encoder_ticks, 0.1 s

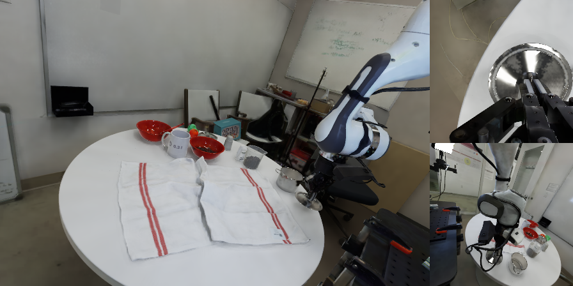R joints -27 38 -4 -138 17 176 -20, 370 -255 67, -2 -1 -100, 44 90 -2, 2. Camera 256 511 473, 56 -72 -41, -69 -68 25
1737,2479,2007,473,2238,4053,1816,2

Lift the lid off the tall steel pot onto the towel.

1698,2531,2038,509,2230,4076,1792,0
